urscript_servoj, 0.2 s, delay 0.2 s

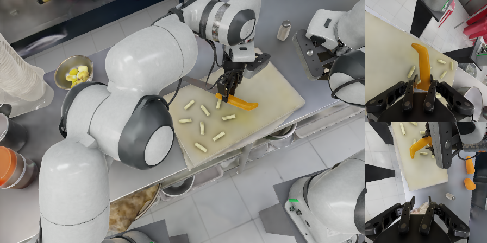R joints 14 -53 -36 -168 -35 135 -83, 349 -393 231, 31 1 -95, 95 2 31, 44. L joints -36 45 -15 -76 5 94 94, 396 -161 108, -37 26 -89, -49 76 42, 40. Camera 1 2 886, 42 2 -91, -27 -95 -14
servoj([0.2497, -0.9276, -0.6302, -2.9398, -0.6172, 2.3524, -1.4476]) # right
rq_move(129) # right
servoj([-0.6323, 0.7797, -0.2689, -1.3227, 0.0820, 1.6344, 1.6355]) # left
rq_move(141) # left

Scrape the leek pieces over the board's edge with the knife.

servoj([0.3404, -0.9023, -0.5410, -2.9935, -0.5889, 2.4607, -1.2672]) # right
rq_move(128) # right
servoj([-0.5711, 0.8041, -0.2603, -1.2717, -0.0120, 1.5246, 1.5708]) # left
rq_move(254) # left
